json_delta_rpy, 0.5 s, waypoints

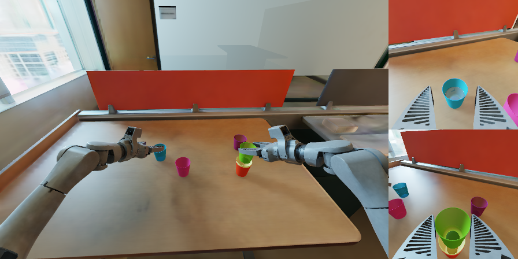R 613 -231 182, 73 42 -53, 50 -87 0, 81. L 685 237 131, 79 -29 -55, -35 -94 0, 99. Base. Camera 49 25 661, 83 0 -56, 0 -100 0

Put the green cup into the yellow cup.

{"right": {"position": {"x": 0.6, "y": 0.3, "z": -65.1}, "rotation": {"roll": 0.0, "pitch": 0.1, "yaw": 0.0}, "grip": 0.59}, "left": {"position": {"x": -0.1, "y": 0.0, "z": -0.1}, "rotation": {"roll": -0.1, "pitch": 0.0, "yaw": 0.0}}}
